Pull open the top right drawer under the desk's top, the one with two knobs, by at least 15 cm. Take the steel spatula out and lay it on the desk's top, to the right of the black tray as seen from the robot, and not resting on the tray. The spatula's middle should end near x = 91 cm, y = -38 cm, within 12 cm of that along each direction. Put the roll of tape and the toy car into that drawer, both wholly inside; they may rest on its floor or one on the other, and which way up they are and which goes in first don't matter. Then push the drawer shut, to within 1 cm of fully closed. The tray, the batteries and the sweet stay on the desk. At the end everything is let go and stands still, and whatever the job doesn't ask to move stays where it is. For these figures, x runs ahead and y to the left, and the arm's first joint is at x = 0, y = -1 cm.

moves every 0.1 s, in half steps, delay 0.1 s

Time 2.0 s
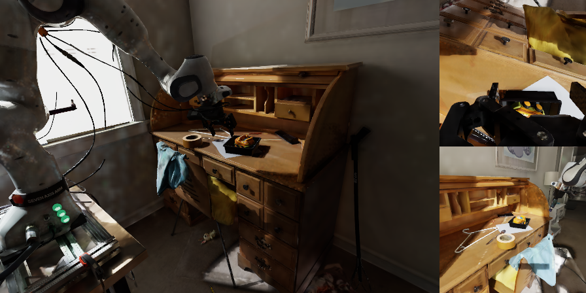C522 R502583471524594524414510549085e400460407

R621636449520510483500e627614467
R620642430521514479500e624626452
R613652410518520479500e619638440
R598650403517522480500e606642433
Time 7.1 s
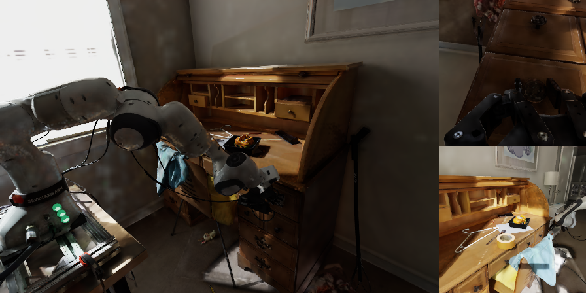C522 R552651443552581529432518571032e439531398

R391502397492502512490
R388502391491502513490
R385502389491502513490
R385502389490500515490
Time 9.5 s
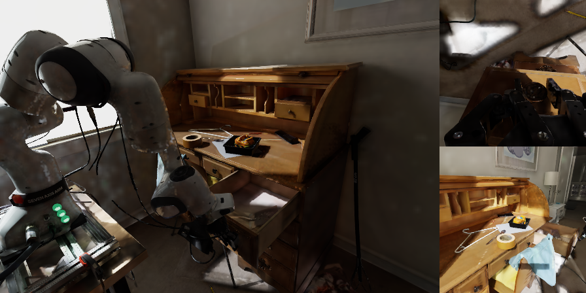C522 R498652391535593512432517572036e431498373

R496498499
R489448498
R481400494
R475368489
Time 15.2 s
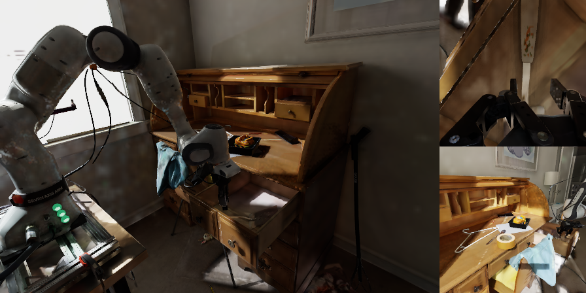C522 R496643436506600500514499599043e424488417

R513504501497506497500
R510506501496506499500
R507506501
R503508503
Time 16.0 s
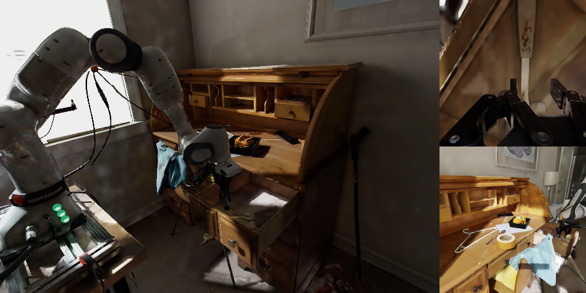C522 R498644437508600498517500599043e424490420

R497498497
R497498500
R497498500
hold
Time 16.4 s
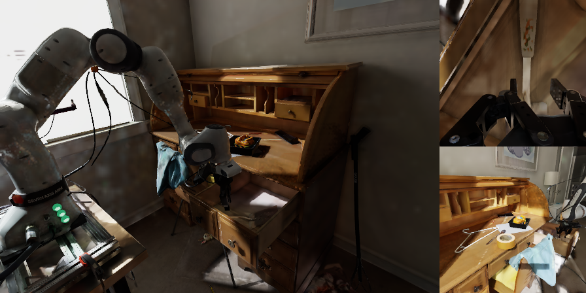C522 R498644436507600498517501599043e424490420

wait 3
R500526500
R501556498
R503584497
R506604500
R511612502
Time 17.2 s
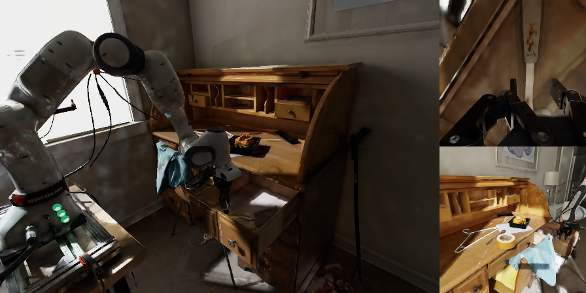C522 R496649436505600497517502599043e426493420

R514584505504498495500
R516554506504500495500
R518526507504500495500
R518508507504500495500
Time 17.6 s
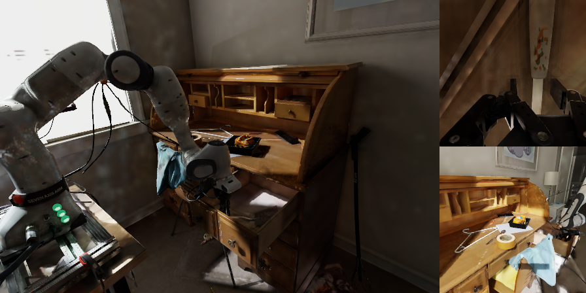C522 R496660435505600497516502599043e429503421

R515502508504500495500
R509504505
R505506504
R502508501
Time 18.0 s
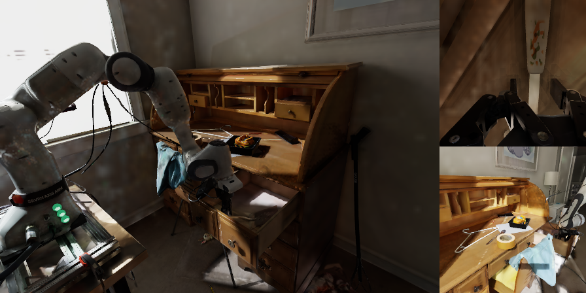C522 R498660436506600498517501599043e430503421

R500508500501498498460
R500506500501498498460
R500504500500498500461
R500500500500498500470
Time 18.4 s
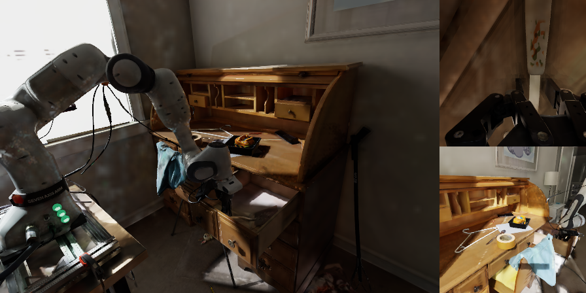C522 R498661436507600499517500599026e430504420

R500498500500500500479
R500498500500500500487
R500450506500506500487
R499402510500512500487
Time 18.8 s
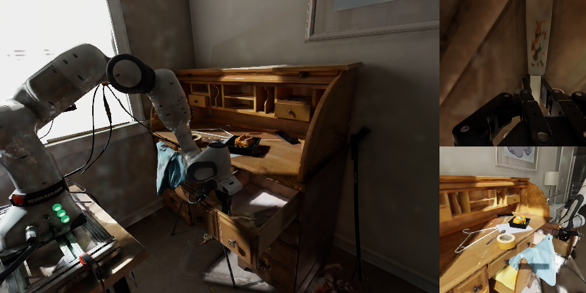C522 R498662436507600499517500599013e430504420

R495368514500516500490
R484348515497518503490
R473332503496512505490
R467324492495506506490
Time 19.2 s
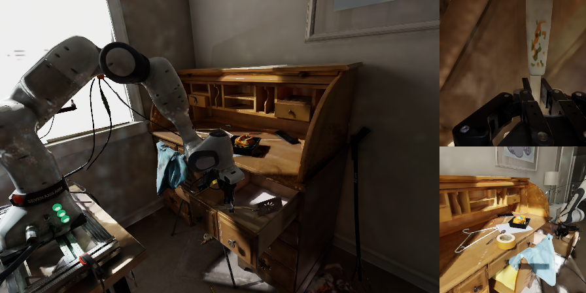C522 R502651439509600501521498598013e428497420

R462316486495504506490
R460362481495504506490
R459360480496504505490
R459370483496502505490
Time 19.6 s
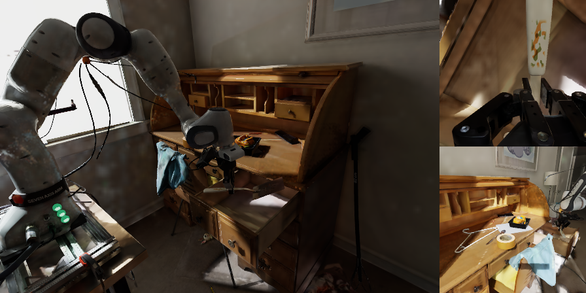C522 R503626440509600501522497598013e418480418

R462368483495502503490
R465398485495502503490
R465432485495502503490
R465464485493502505490
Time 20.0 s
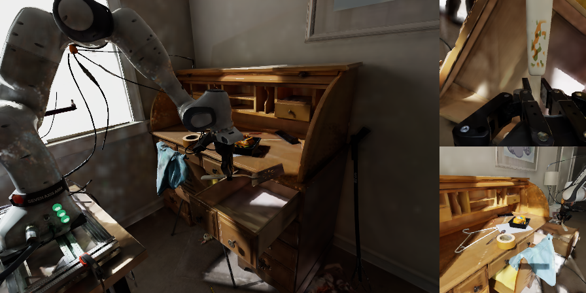C522 R502611440508600501522497598013e411471415

R469486484493502505490
R473492485492504503490
R478492486493504502490
R482488490496504502490
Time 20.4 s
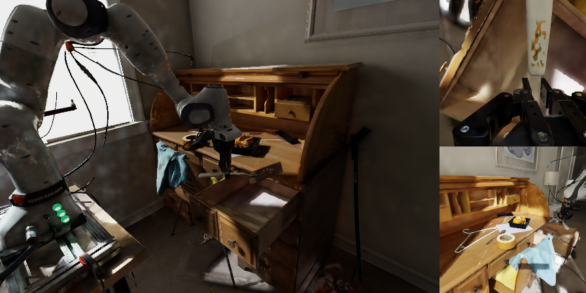C522 R500609439507600500522498598013e409468415

R486486495
R493488496
R497492497
hold
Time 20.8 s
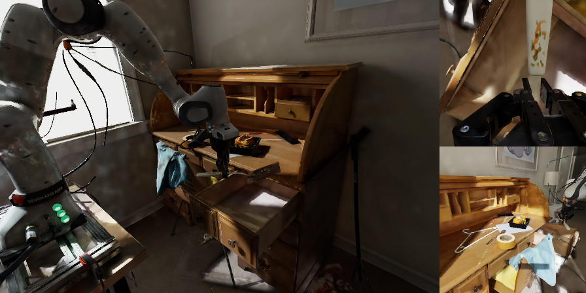C522 R498608438507600499523500597013e407467415

hold
R503504503
R503504503
R504504501
R504504501
R504504501
R504504501
R504504501
R504504501
R524496524500490494490
R544488544499482492490
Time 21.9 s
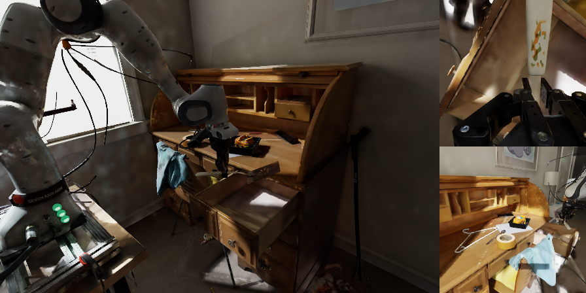C522 R497607438507600499523500597013e407467414

R544488544499482492490
R555486556502478489490
R561486561502474489490
R553490549501478490490
